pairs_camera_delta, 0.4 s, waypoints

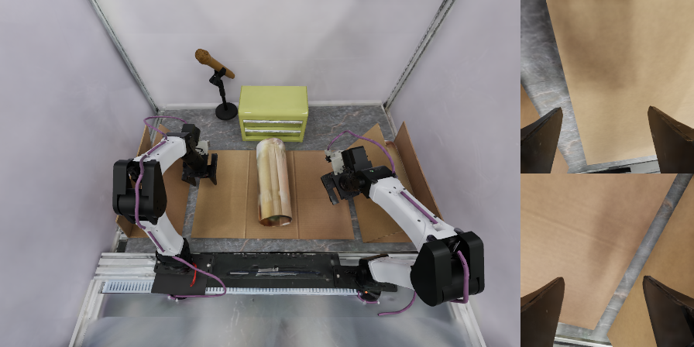R 288 71 829, -4 10 99, 92 -38 8, 77. L -220 32 921, 15 41 90, 99 -6 -14, 80. Camera 853, -3 -49 -87

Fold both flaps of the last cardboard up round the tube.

R: position x=+15 y=-12 z=+37 rotation rx=-14.3 ry=+2.2 rz=+14.8 grip=+1 | L: rotation rx=+0.4 ry=-0.3 rz=+0.4 grip=+1
